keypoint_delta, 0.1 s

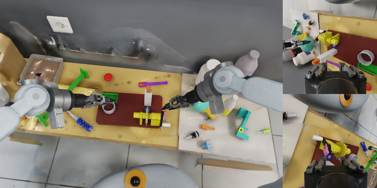R 109 853 375, -59 81 3, -79 -57 -24, 37. L -123 789 378, 67 67 31, -72 68 8, 32. Camera 991, 0 89 46, 100 0 0

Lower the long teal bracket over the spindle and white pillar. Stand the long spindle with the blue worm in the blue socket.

R501497488509505507499500519 L481507504481515489491513502
